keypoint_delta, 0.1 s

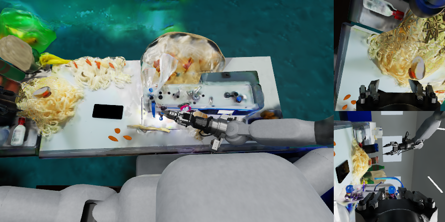R -14 731 208, -96 -5 27, 5 -100 0, 27. L -590 735 249, 32 94 13, -37 0 93, 64. Camera 945, 0 96 28, 100 0 0

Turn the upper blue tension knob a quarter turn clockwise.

R500500500500504500500495500 L500500500498500504502499496
